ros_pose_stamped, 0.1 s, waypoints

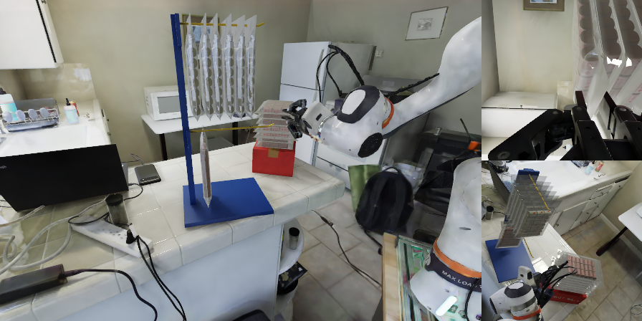R 544 -145 265, 84 -54 0, 0 0 -100, 21. Camera 264 652 466, 46 -78 -42, -86 -51 0
pose: {position: {x: 0.5436, y: -0.1446, z: 0.2648}, orientation: {x: -0.337, y: 0.621, z: -0.621, w: 0.340}}
gripper: {position: 0.0206}

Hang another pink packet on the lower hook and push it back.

pose: {position: {x: 0.5448, y: -0.1445, z: 0.2656}, orientation: {x: -0.337, y: 0.626, z: -0.615, w: 0.342}}
gripper: {position: 0.0211}
